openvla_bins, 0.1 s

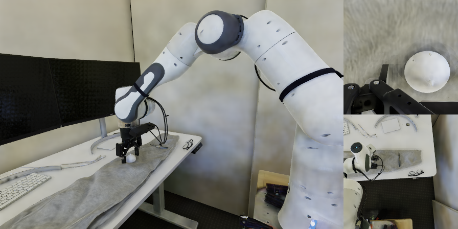R -198 216 808, 2 97 22, -50 21 -84, 85. Camera 447, -3 -97 -23

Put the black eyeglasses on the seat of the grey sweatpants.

128 128 128 128 128 128 244
